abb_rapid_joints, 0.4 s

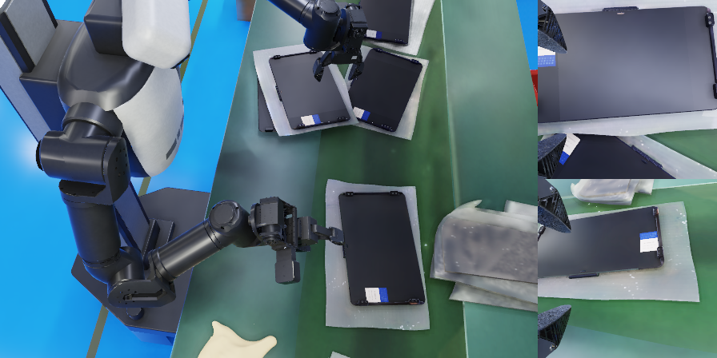R joints -6 -23 25 -120 -111 -27 -74, 478 -151 121, 53 18 -83, -84 -6 -55, 86. L joints -63 59 -72 -90 166 -48 86, 455 412 127, -11 7 -99, 95 29 -9, 92. Camera 404 -660 1242, -7 52 -85, 99 14 0
T_ROB_R: MoveAbsJ [-6.3,-23.0,24.7,-120.0,-110.8,-26.6,-73.9], vmax, fine, tool0;
T_ROB_R: g_MoveTo 85.8;
T_ROB_L: MoveAbsJ [-62.7,58.9,-71.6,-90.4,166.2,-48.5,86.2], vmax, fine, tool0;
T_ROB_L: g_MoveTo 91.7;

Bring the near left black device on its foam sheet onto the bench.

T_ROB_R: g_MoveTo 85.0;
T_ROB_L: MoveAbsJ [-63.3,57.0,-72.9,-83.1,165.9,-44.4,86.9], vmax, fine, tool0;
T_ROB_L: g_MoveTo 91.8;
